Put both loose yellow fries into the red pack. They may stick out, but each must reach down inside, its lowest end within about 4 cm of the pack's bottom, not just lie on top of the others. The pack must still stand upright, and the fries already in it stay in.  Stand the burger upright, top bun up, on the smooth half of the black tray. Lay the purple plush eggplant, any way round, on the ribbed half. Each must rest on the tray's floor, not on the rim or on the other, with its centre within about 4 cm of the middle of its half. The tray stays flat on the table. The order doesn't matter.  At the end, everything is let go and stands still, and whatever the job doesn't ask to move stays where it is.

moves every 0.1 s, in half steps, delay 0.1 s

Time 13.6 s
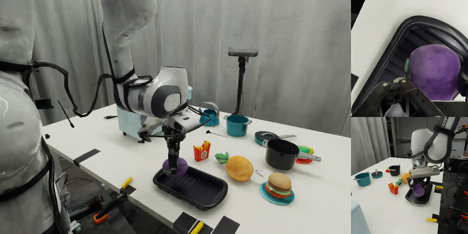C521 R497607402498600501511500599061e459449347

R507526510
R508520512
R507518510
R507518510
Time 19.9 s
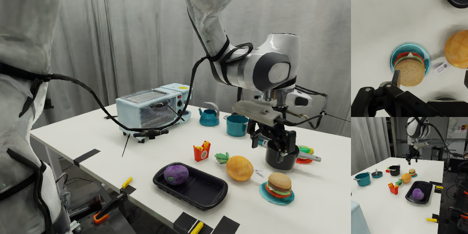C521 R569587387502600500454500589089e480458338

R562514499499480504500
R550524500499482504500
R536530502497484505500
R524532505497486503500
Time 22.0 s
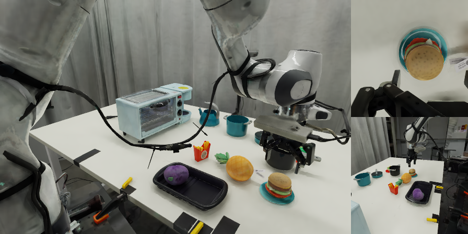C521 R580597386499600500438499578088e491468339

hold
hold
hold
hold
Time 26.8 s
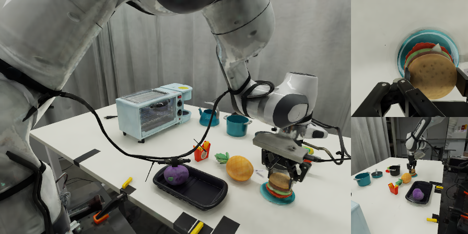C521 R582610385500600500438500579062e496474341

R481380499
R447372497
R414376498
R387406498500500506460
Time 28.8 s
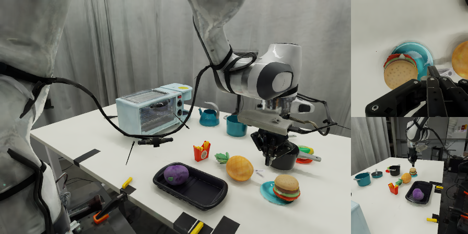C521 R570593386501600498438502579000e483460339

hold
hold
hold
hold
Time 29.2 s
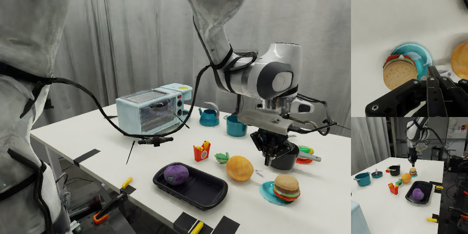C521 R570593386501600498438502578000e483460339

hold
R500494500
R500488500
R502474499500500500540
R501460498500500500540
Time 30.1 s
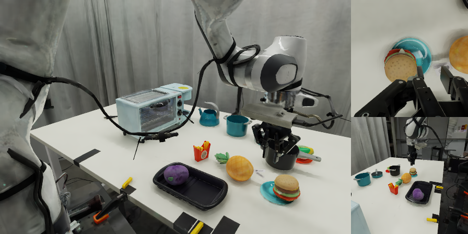C521 R572588387500600499438501578035e483460339

R548520480500500500540
R547534484501500502540
R544538487501500502531
R539534491500500500521
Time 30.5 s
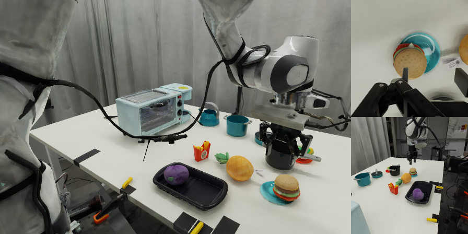C521 R579590384500600500437500578076e487463339

R535528492500502500512
R529520494
R527514492
R521508492
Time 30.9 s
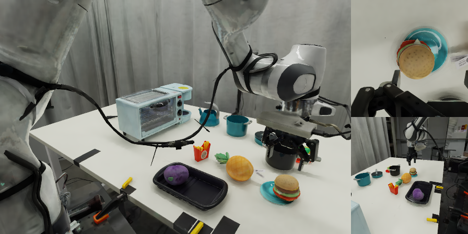C521 R582594384499600500438500578089e490467339

R518508491
R518510491
R520512490
R518510489
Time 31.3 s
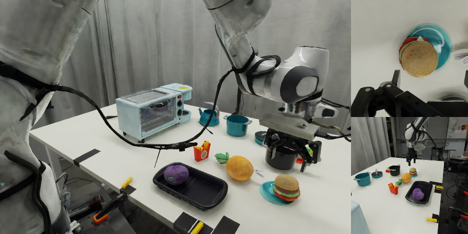C521 R584595384499600500438500578089e492469340

R514508490
R510504491
R508502491
R506500492
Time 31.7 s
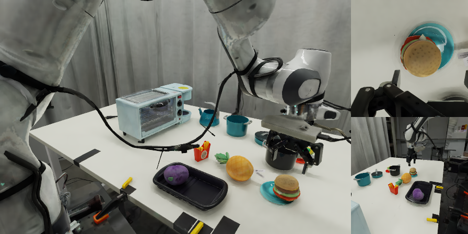C521 R585596384499600500438500578089e493470340

R504500493
R502500493
R501500496
hold
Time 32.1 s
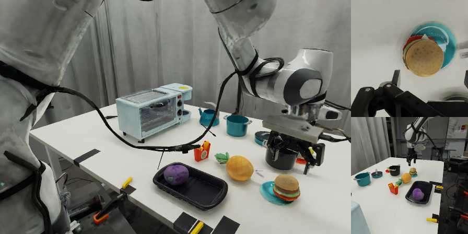C521 R586596383499600500438500579089e493470340

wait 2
R499508498
R499516498
R499536496
R498550494
R503546495
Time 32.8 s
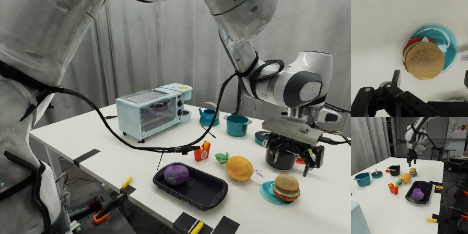C521 R585599383498600499438499579089e493471340

R506546498
R508538500
R511532501502498493500
R511524501502498493500
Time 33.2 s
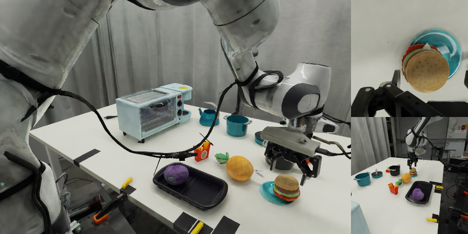C521 R584606382497600500438499579089e496474340

R511520501500498494500
R509518502
R509520502
R511518503
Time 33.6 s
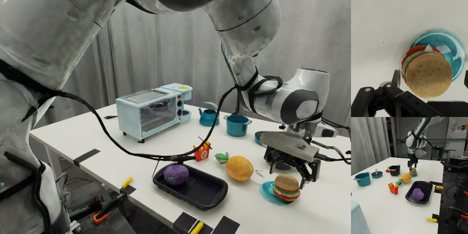C521 R584608382497600500438498579089e497475340

R511516503
R511516503
R511510503
R511506503
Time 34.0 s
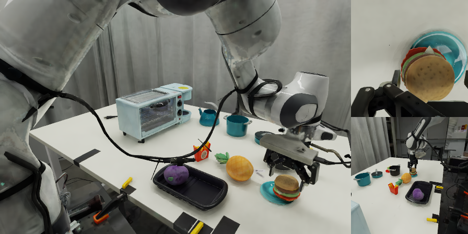C521 R584610382497600500438498579089e497477341

R511504503
R511502501
R511502501500500494460
R509502502501500496460
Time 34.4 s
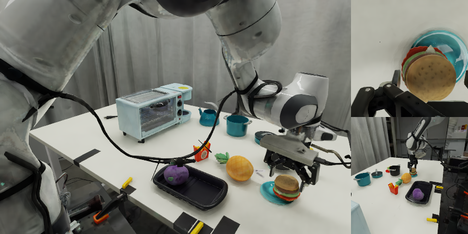C521 R585611382498600500438499578087e498477341

R502502501499500498460
R500502500499500498460
R500500500500500500460
R496502499500502500460
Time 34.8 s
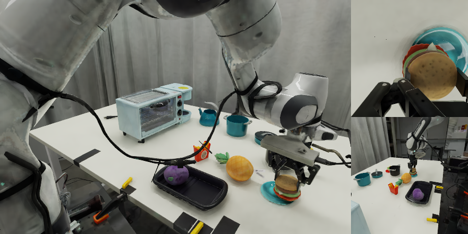C521 R586611382500600500437500578062e498477341

R496502499500502500460
R496502499500502500460
R496502499
R496502499
R496502499
R496502499
R496502499
R496502499
R496502499
R496502499
R496502499
R496502499
R496502499
R496502499
R496496499
R496488499
R496468499
R496446499
R481420499
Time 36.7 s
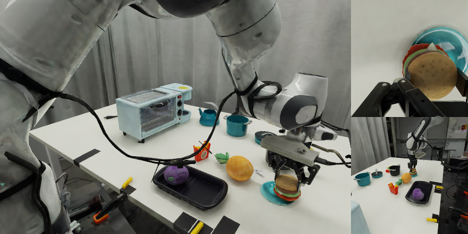C521 R586611382500600500438500578062e497477341

R463398500
R431400499
R404410501
R394426502500502506490
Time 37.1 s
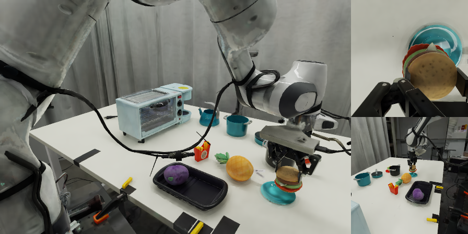C521 R584602383502600500437501578062e493471340

R385442500500502506490
R384450501
R382456501
R409462502
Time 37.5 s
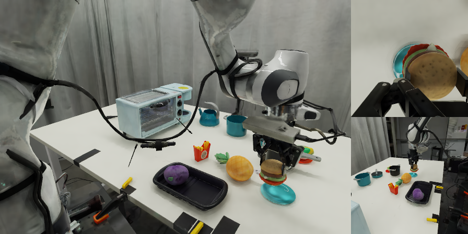C521 R569596383500600499437501578062e484461339

R407460502
R405458503
R395458505
R416460504
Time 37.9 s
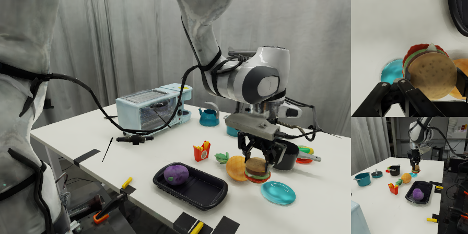C521 R559594384500600499437501578062e478456338

R412458505
R409458503
R399458504
R418462503
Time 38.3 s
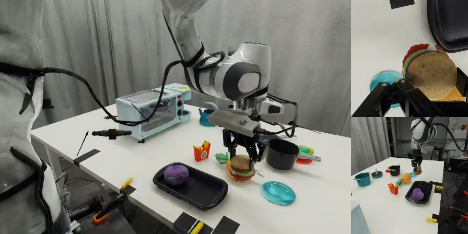C521 R547592384499600499437501578062e470451337

R414462504
R411462503
R403464503
R399482504
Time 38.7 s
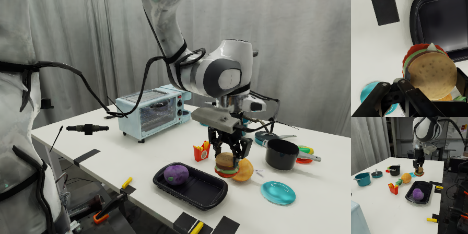C521 R535590385499600499437500578062e463447336

R401502504
R426532503
R450556500
R473566500
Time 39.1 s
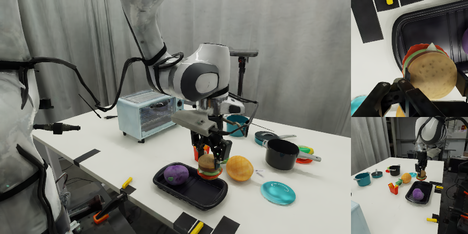C521 R522593386500600499437500578062e457445335

R492550500
R501548504
R508542506
R510538505
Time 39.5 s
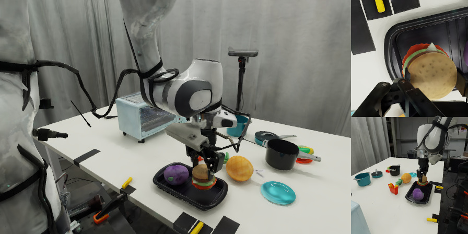C521 R519602385500600500438500578062e463448338

R510534507
R511530509
R514524511
R514514511
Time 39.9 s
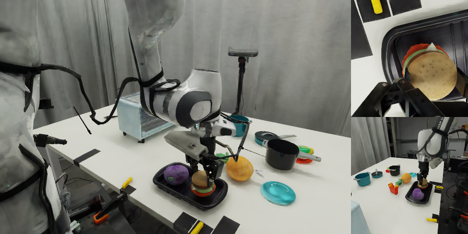C521 R518607385499600500438499578062e467450340

R514512511
R513510509
R513512509
R513514509
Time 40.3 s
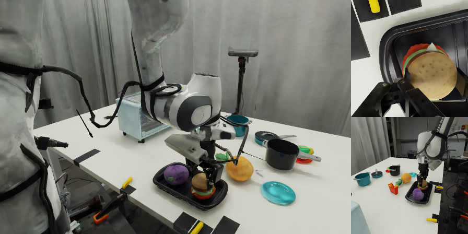C521 R518610385499600500438499578062e469452341

R513510509
R513506509
R513500509
R512500507
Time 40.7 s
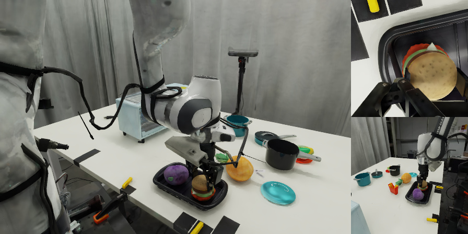C521 R518611385500600500438500578062e470452342

R512500507500500500520
R512500507500500500520
R510500507500500500520
R507500504500500500513
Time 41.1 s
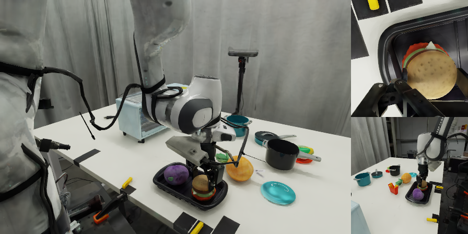C521 R519611386500600501438499578073e470453342

hold
hold
R499498496
R499498496
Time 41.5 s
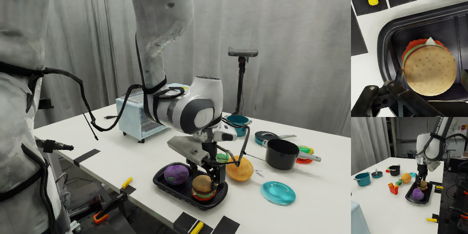C521 R520611386500600501438499578082e471453342

R499498496
R499498496
R499498496
R497498497
R497498497
R498498499
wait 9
R499492498
R499486498
R499470498498498501500
R499454496
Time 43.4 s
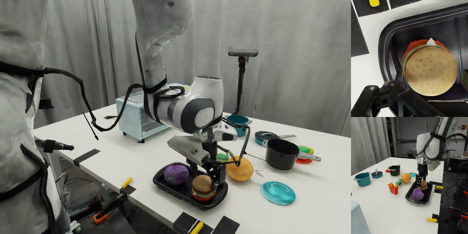C521 R520611386500600500438500578082e470453342

R496444478493494506460
R495438460490490509460
R492450436486484515460
R489464420485480519465
